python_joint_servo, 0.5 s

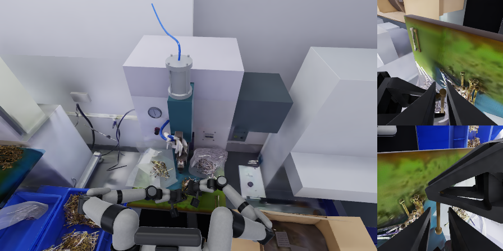R joints -12 50 -30 -117 -52 -51 -41, 357 -26 114, 3 68 -73, 7 73 68, 24. L joints -50 51 -86 -113 -63 -11 -14, 321 -19 106, 19 -67 -72, 4 74 -67, 14. Camera -122 -59 1201, 69 2 -72, 3 -100 0
right.servo_j([-0.210, 0.874, -0.532, -2.043, -0.912, -0.883, -0.718])
right.gripper.move(0.024)
left.servo_j([-0.870, 0.886, -1.496, -1.969, -1.092, -0.198, -0.252])
left.gripper.move(0.014)

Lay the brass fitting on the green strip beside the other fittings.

right.servo_j([-0.209, 0.866, -0.536, -2.034, -0.915, -0.882, -0.725])
right.gripper.move(0.002)
left.gripper.move(0.000)
